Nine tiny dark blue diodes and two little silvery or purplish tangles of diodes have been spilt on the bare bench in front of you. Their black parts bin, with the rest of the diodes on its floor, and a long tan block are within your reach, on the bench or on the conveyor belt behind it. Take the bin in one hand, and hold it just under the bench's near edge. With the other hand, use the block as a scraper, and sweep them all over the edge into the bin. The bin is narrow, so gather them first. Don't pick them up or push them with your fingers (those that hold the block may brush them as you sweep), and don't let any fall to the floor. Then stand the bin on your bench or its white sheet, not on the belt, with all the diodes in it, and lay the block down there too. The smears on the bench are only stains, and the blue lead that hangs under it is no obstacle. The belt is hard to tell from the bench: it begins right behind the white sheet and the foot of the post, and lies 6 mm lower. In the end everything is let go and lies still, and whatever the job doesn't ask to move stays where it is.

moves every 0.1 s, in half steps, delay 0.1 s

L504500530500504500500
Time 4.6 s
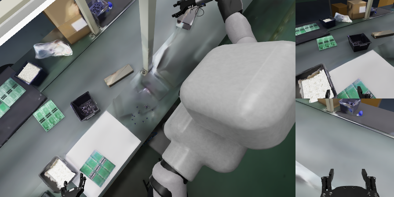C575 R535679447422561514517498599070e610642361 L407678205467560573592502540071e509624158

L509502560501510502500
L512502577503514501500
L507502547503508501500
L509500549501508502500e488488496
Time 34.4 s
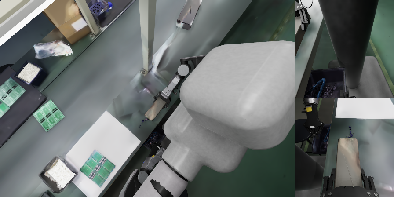C575 R510708298453566441422500563062e620650341 L514731244542564564578511438002e465618171

R475498471 L506500499
R484482489 L503500498
R495468508
R470478504
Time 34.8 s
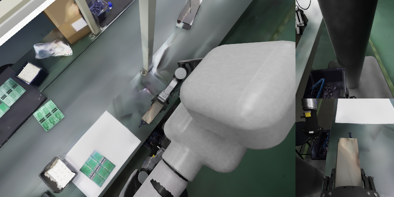C575 R507706294453566441422500563062e617654340 L515731244542564564578511438002e465618171

R439496492499500503490
R433498487496500505490
R433500487496500505490
R432502488497500502490
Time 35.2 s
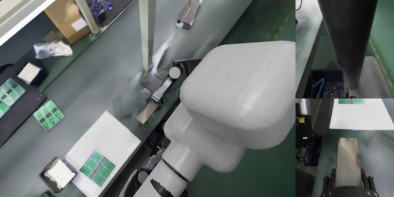C575 R497705293452564440422500563062e609659339 L515731244542564564578511438002e465618171

R436500487497500502490
R460498492
R470498493497500502490
R468500494
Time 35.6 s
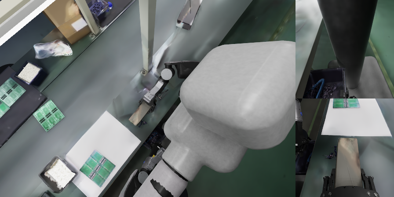C575 R487705291451562439422500563062e599665338 L515731244542564564578511438002e465618171

R467500492
R474500492
R480500494498498501490
R484500496
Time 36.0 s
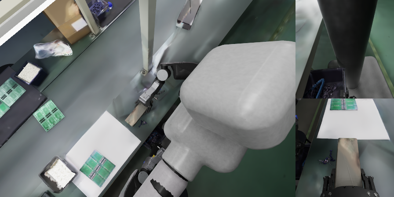C575 R482706290451562439422500563062e595666337 L515731244542564564578511438002e465618171

R485498498
R485496495
R487498494
R488500496
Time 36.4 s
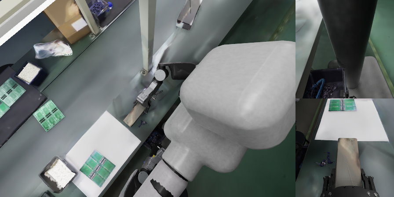C575 R479706290451561438422500563062e592667336 L515731244542564564578511438002e465618171

R489500497498500501490
R492498498
R496498498
R496496498
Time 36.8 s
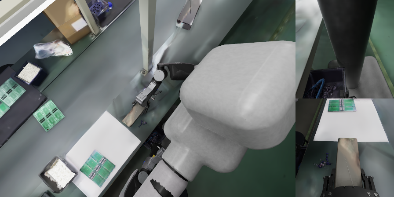C575 R478706289451561438422501563062e591668336 L515731244542564564578511438002e465618171

R498498497
R498498497
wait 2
R499522498498500504490
R500546500496500505490
R519540489
R532516476
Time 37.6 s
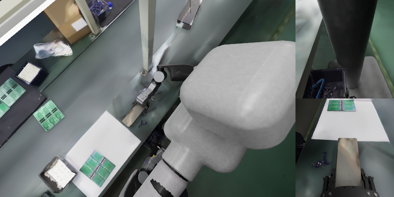C575 R477710289449558437422499563062e592668335 L515731244542564564578511438002e465618171

R540504469
R541504471
R542506472
R542506472
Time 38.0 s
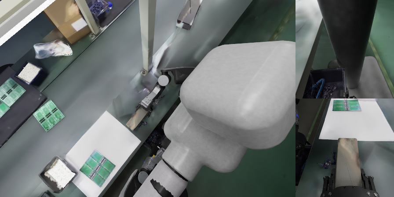C575 R483711284448558437422499563062e597667333 L515731244542564564578511438002e465618171

R541504471
R542504470
R541504471
R541506471
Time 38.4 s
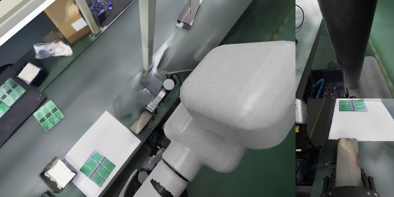C575 R490711278448558437422499563062e604665331 L515731244542564564578511438002e465618171

R541504471
R542504470
R542504470
R541504471
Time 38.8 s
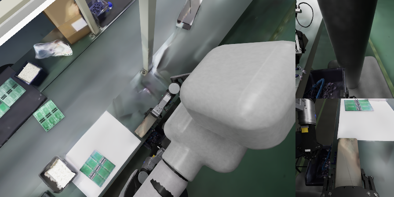C575 R497711273448558437422499563062e609663329 L515731244542564564578511438002e465618171

R537504473
R534504475
R525480494
R518456510
